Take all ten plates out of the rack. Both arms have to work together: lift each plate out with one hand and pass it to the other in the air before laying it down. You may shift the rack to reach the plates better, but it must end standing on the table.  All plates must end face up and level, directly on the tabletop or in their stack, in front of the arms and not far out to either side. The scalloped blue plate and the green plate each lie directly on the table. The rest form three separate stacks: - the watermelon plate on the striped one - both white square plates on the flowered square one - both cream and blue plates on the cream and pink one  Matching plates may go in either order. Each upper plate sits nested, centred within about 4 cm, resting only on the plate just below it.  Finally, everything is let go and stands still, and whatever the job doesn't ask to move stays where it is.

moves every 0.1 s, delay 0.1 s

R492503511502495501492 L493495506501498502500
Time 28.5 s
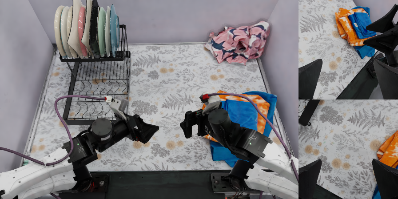C559 R535695346457549576590518540092 L496686339575518563561443444093

R485506523504490503492 L486490512501496504500
R477508534507484504482 L478483517502495505491
R470506540510480506488 L475474520504495506491
R465498535512478507491 L478471517505496505493
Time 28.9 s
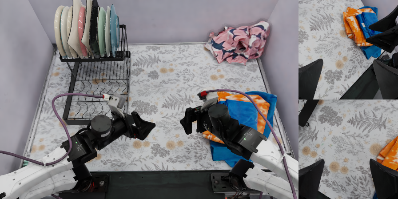C559 R534700352453550573588518544078 L491687344570524567567445449087

R462490535515476510488 L477469516506497506492
R461483537517475511488 L475470516506497508493
R465484537517477511491 L474470517505497508495
R465487537516477510487 L475470517505497508494
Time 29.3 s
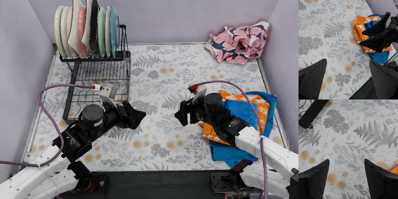C559 R526706363440547565578520559063 L483680350564525573573451453077

R464483538518476511488 L476473516505497508494
R465478537518478511491 L478477514504498508495
R465474541520478511488 L478477515504498509493
R464471542521477512488 L477475516504498509494
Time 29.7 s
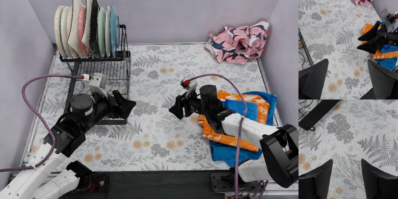C559 R519712372427541554566523572050 L475673356557526578579457457070

R467473540520478511491 L479474515505498508500
R469478540519478510487 L478473516505498508494
R469481538518478510488 L477474516505497508494
R471481536518479510491 L478474515505497508495
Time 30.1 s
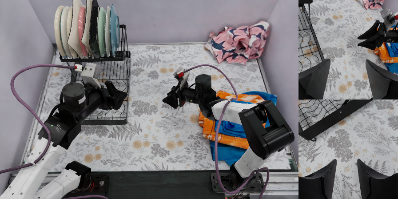C559 R510712384415531543550520584033 L467668362550529582585464461062

R472485536517479509488 L478472516506497508493
R473487535516478509488 L477472516506498508493
R474487534516479508491 L478472516506498508495
R475491533515480508490 L476470516506497508494
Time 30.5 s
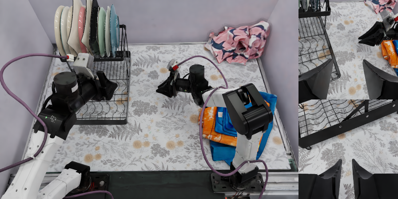C559 R502714396407521529533515593017 L460662369543530585589471466053

R475494531514480507491 L477471516506497508494
R477494528512482506494 L478474515505497508500
R475498526510485505500 L475470517506496508493
R474501523508489504500 L474468519506496509494
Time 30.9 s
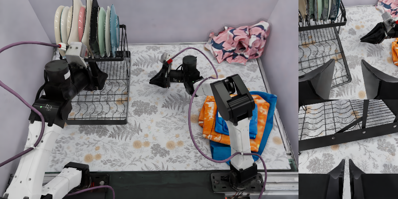C559 R494715406402513515516508598006 L452658375535532588593477471047

R479501517506492503500 L478471516506497508500
R477505514504495501500 L476471517506497509493
R475506510503496501500 L477473515505497509493
R472505511503496501500 L475470517505496509495
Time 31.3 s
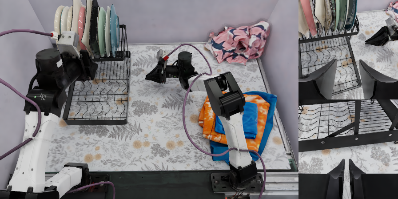C559 R489717413401510511511504599006 L445652381528532591596485476038

R478504507502497500500 L483476511505498507500
R482506507 L486480508504498506494
R484505509 L488482505504499505494
R483503512 L487480507504498505495
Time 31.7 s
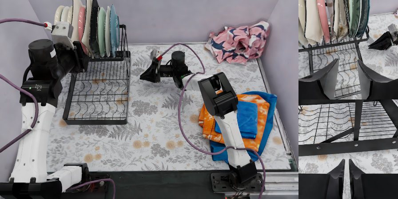C559 R483719415401509507508503600006 L439648386523532592597491479032

R483505509 L488480507505498504500
R485506507 L491482505504499504500
R488504506 L492483503504499503500
R489502507 L492483503504499503500
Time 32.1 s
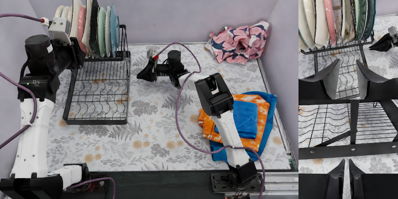C559 R479721417401509506507503600006 L436646388520532593598493481029

R490501507 L492483503504499503500
R489502507 L492483503504499503500
R489502506 L493484503504499503500
R490502504 L495485501504499503500
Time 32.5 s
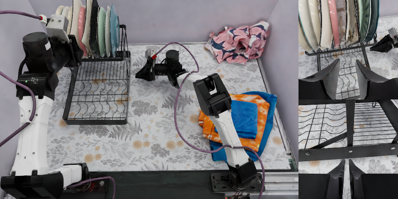C559 R477722419401509507507503600006 L435645389519531593598495482029

R493501503 L496486500504500502500
R495499502 L497486500504500502500
R495498502 L497486500504500502500
R495498502 L497486500504500502500
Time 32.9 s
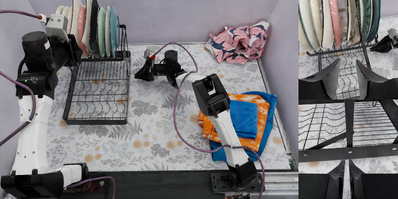C559 R476723419401510507507503600006 L434644390518531593598496482029

R495498502 L498488500503500502500
R496498502 L498493500
R497499501 L499498500
hold
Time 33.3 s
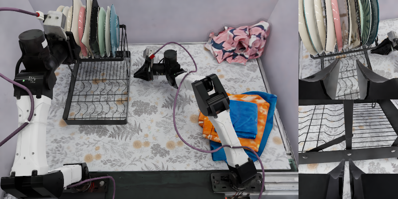C559 R475722420401509507507502600006 L433641390518528594598498482029

L500502500
hold
hold
hold
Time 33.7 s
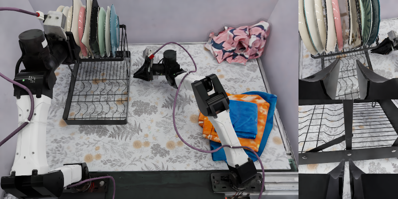C559 R475723420401510507508503600006 L433641390517529594598498482029

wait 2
R496502501
R491504501
R486506500
R483507498
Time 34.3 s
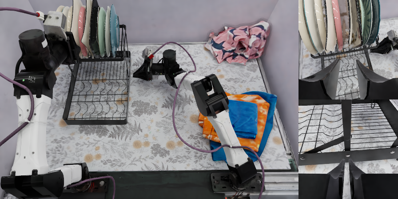C559 R474723420401509507508502600006 L433641390517529594598498482029

R482504495
R484500495
R485496492
R481493487
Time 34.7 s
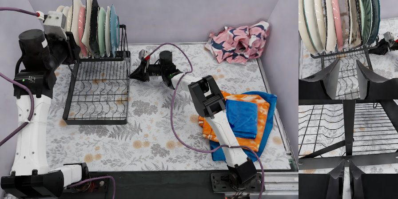C559 R471725420401510507507502600006 L433641390517529594598498482029

R477491483
R472488478
R467487476
R463485474
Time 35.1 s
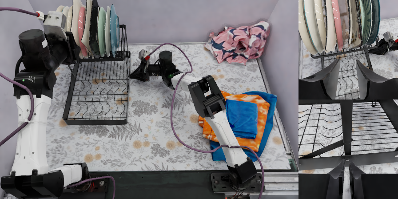C559 R471725421401510509509502600006 L433641390517529594598498482029

R458483472
R453483471
R448482470501497502500
R443481468501496502500
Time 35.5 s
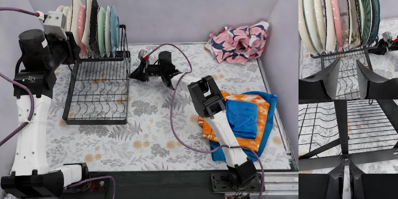C559 R471726422401512512512504599006 L433641390517529594598498482029

R439480467502496503500
R436480466503494504500
R441481465504493504500
R441481463504492505500
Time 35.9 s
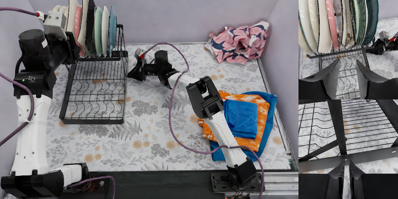C559 R467725423402514515516505599006 L433641390517529594598498482029

R442482462504492505500
R441483462503491505500
R439483461503491505500
R442483459503491505500
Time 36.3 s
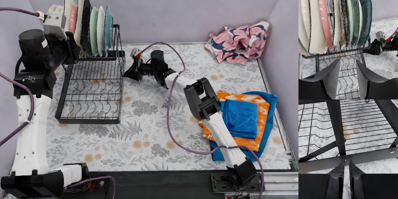C559 R463725423402514516517505598006 L433641390517529594598498482029

R441484458503491505500
R441484457503490504500
R444484458503490504500
R442485456503490504500
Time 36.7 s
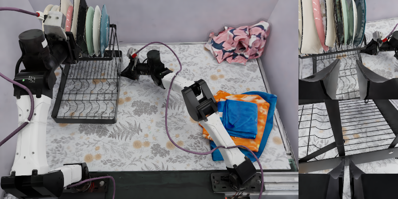C559 R459725424403514517518504598006 L433641390517529594598498482029

R446485455503490505500
R444486455503489505500
R447486455503489505500
R444486454503489505500
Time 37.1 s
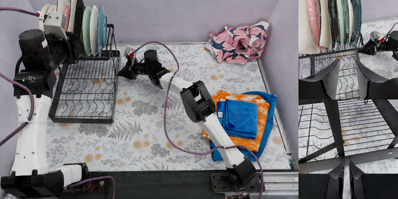C559 R456724425403514518519504598006 L433641390517529594598498482029

R446486453503490505500
R449486453502489504500
R445486452502489504500
R447486452502489505500
